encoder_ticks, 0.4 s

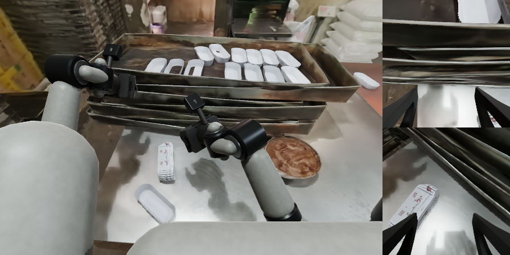R joints 10 7 -41 -142 -9 79 -3, 462 64 184, 64 45 -62, 58 -81 1, 62. L joints -9 30 15 -128 44 80 4, 586 276 261, 74 -11 -66, -15 -99 0, 64. Torso joints 705. Base. Camera 63 60 606, 71 1 -71, 0 -100 -1
2164,2131,1583,431,1942,2943,2018,62,1943,2388,2216,595,2547,2964,2099,64,705,0,0,2048

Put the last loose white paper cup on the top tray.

2201,2180,1552,428,1940,2912,2024,63,1989,2395,2226,575,2544,2947,2099,65,705,0,0,2048
